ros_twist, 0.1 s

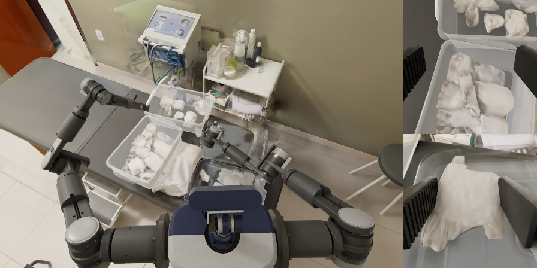R 742 -45 45, 75 -17 -64, -26 -96 -4, 53. L 662 344 352, 55 -15 -82, -28 -96 -1, 73. Camera -134 47 1276, 56 0 -83, -3 -100 -2

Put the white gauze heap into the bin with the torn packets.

right_twist: {linear: {x: -0.125, y: -0.034, z: 0.168}, angular: {x: 0.00, y: 0.00, z: 0.00}}
right_gripper: {position: 0.049}
left_twist: {linear: {x: 0.000, y: 0.000, z: 0.000}, angular: {x: 0.00, y: 0.00, z: 0.00}}
left_gripper: {position: 0.075}
